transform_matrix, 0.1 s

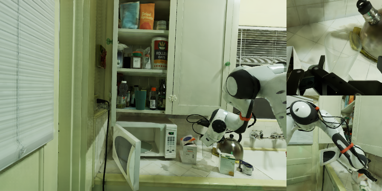R 626 -345 154, 62 -58 -53, -68 -73 1, 88. Camera -80 524 511, 91 -41 -4, -41 -91 4
matrix: 0.396 -0.681 0.616 0.626 -0.355 -0.732 -0.582 -0.345 0.847 0.012 -0.531 0.154; gripper: 0.088

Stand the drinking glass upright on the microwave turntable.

matrix: 0.406 -0.672 0.619 0.669 -0.365 -0.741 -0.564 -0.373 0.838 0.003 -0.546 0.107
